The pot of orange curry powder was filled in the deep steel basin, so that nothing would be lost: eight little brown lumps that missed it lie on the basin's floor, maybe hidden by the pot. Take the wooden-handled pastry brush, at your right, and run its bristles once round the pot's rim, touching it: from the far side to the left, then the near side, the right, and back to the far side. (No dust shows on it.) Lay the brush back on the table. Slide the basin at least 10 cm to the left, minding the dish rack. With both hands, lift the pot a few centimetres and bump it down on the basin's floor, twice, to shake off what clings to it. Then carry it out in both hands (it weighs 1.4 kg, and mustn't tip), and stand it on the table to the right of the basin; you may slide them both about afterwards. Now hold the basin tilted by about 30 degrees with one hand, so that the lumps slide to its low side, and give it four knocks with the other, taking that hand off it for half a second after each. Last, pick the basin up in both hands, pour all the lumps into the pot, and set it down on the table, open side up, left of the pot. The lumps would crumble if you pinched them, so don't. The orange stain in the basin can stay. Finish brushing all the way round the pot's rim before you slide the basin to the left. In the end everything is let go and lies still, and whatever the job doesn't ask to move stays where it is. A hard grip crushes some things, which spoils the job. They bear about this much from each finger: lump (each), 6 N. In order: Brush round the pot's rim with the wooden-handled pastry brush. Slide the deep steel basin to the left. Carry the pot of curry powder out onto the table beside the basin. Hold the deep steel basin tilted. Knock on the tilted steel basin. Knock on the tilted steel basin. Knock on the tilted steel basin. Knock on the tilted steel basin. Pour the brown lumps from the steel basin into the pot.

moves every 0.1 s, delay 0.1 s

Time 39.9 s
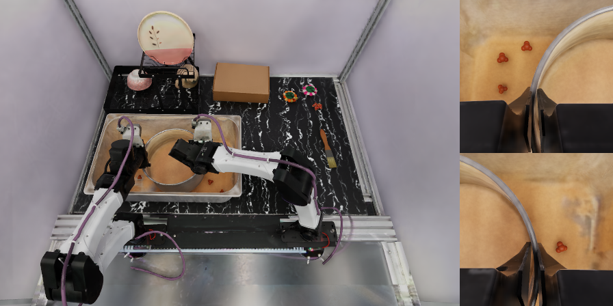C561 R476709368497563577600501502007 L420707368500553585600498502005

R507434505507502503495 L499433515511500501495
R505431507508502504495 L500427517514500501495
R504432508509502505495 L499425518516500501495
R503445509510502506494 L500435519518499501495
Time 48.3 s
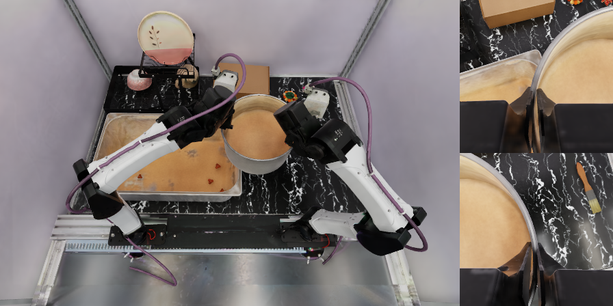C561 R553660357522561576596502471005 L501658377532550581593497465004

R540506505499498499496 L557517511497508507496
R533509513500499499496 L552522519498507505496
R526513521502500500496 L546526526499507504496
R517523531504502501496 L534543531499506504495
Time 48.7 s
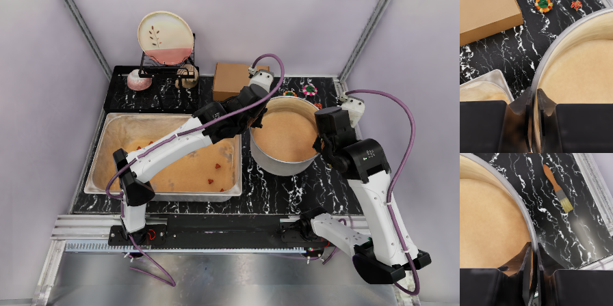C561 R573662352532560573591501459005 L524659379541549577589497454005

R511529539506504502496 L526556536499507504495
R504541548504504502496 L516564539500506503494
R499549555503504502496 L509570541500506503494
R496553556502501502496 L502571540499504503494
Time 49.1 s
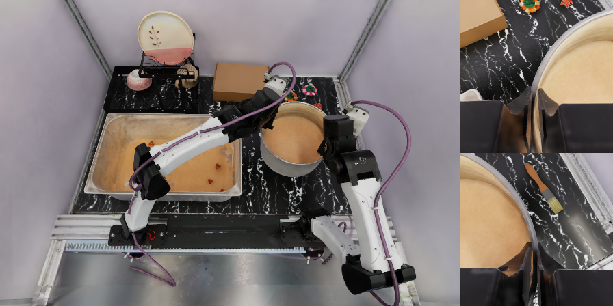C561 R580675355540560569587500450005 L534673386546549574586498448007

R495553554502500502496 L500568537499504504493
R496548548503499503496 L499561532500503503493
R497543544504498502496 L497556527500502503493
R498538537503497502496 L495550521500501503493
